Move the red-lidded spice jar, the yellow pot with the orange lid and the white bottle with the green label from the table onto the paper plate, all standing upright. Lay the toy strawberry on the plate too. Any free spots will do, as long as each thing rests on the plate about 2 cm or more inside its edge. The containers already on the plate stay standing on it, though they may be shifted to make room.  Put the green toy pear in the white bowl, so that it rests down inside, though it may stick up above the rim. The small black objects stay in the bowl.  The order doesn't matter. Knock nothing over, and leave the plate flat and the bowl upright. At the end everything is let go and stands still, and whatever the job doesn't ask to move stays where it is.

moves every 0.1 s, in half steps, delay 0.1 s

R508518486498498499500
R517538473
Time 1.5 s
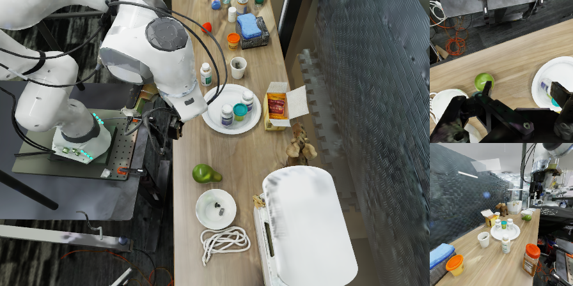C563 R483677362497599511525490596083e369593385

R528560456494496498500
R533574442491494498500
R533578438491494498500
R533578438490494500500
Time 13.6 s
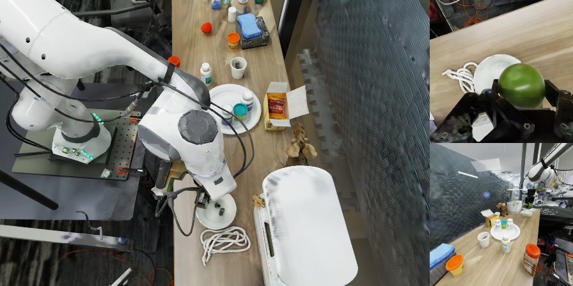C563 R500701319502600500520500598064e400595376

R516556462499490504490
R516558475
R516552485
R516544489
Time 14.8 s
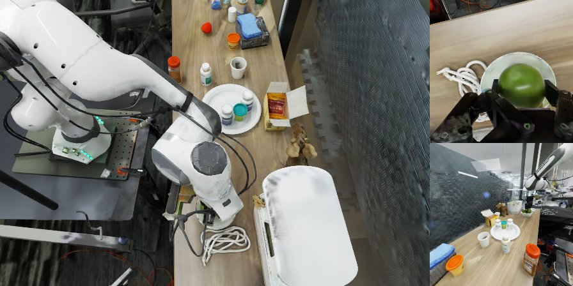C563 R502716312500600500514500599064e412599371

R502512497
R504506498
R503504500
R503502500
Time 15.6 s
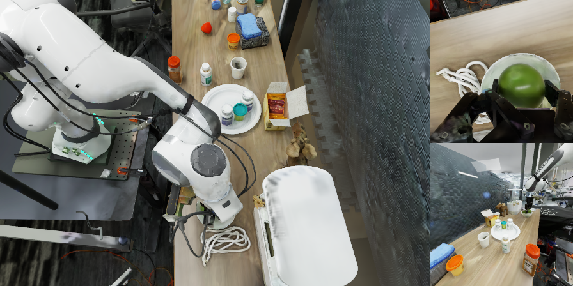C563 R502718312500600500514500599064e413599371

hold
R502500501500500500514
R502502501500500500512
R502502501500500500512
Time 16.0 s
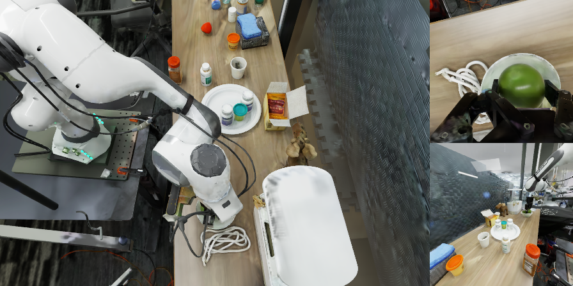C563 R502718312500600500514500599067e413599371

R502502501500500500506
R500478503
R499454504
R500414520
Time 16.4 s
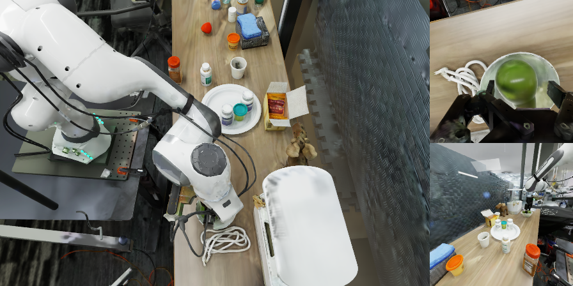C563 R503718312501600499514500599076e412599371

R500380537502498501500
R498366573500494503500
R497368602499490504500
R494402612498488506500
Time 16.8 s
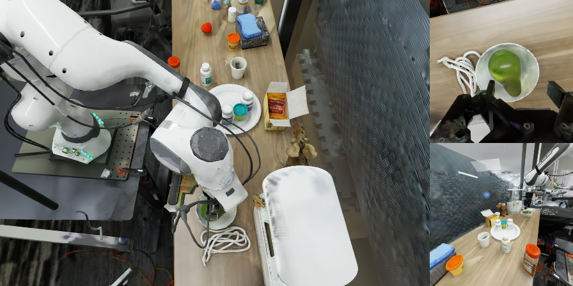C563 R505704318503600501511499599076e407596374

R492434608495488506500
R488462598495490506500
R482482569495494506500
R479490566497494508500
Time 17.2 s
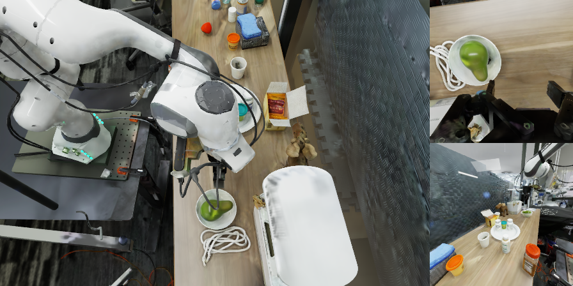C563 R509694335503600502504498600076e399594378

R481492570495494506500
R482490581495492506500
R483488570495494506500
R483488570494494505500
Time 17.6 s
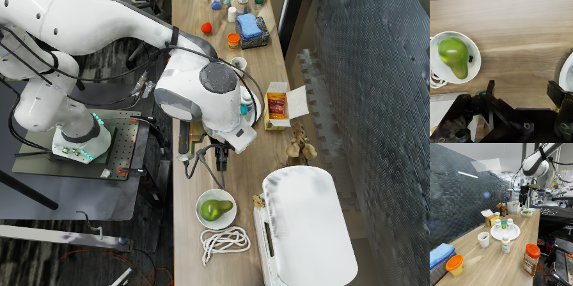C563 R509694347503600502499498600076e398594380

R484488573494492505500
R485488581494492505500
R484488565494494505500
R486490567494492505500
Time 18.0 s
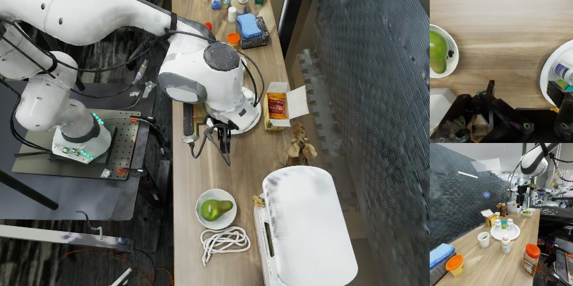C563 R511694359502600502494498600076e396593382

R485490568494492505500
R486490577495492504500
R485490564495494504500
R486488567495492504500
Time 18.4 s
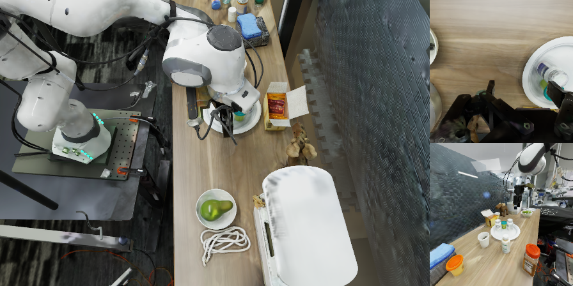C563 R512694372502600502488498599076e396593384

R488488571495492504500
R491490580495492504500
R490490564495494504500
R493490567495494504500
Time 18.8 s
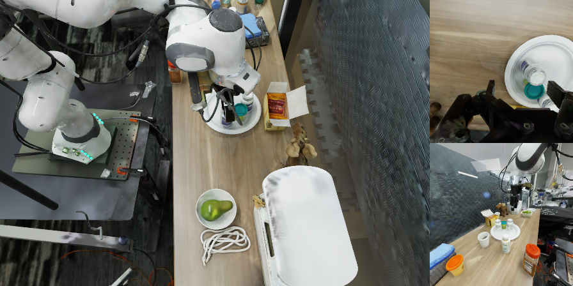C563 R512694384502600502483499598076e396593386

R495490568495492504500
R497490578495492504500
R500492564495494504500
R503492567495494504500
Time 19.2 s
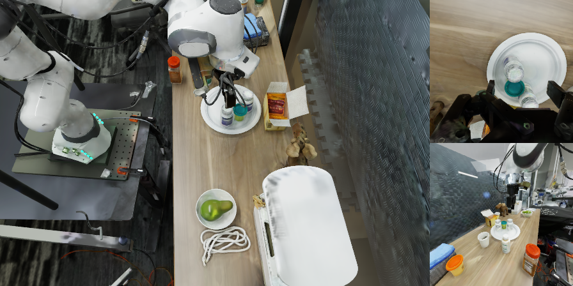C563 R512694394502600502478499597076e396593387

R509492569495492504500
R512494578495492504500
R513494564496494505500
R513494567496494505500
